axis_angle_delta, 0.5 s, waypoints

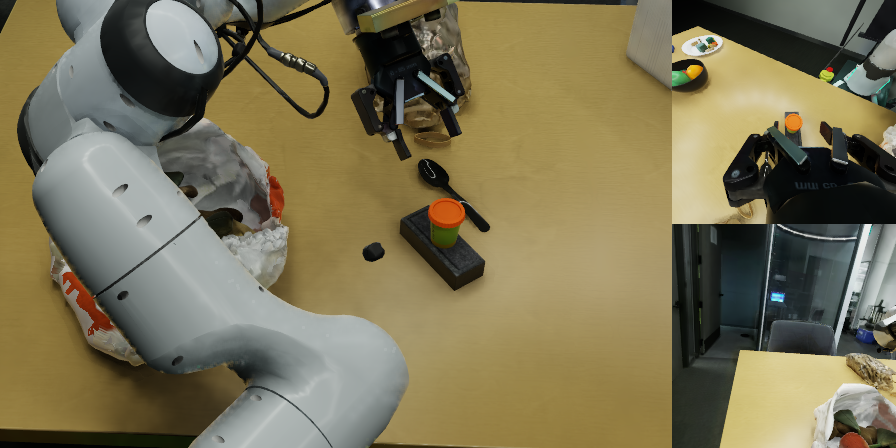R 493 -113 168, -59 -46 -67, -61 79 -1, 75. Camera -393 -77 967, 68 7 -73, 9 -100 0

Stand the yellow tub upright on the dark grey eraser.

position: 0.0 0.0 1.2; rotation: -0.07 0.94 0.35 1.4; gripper: 7.5
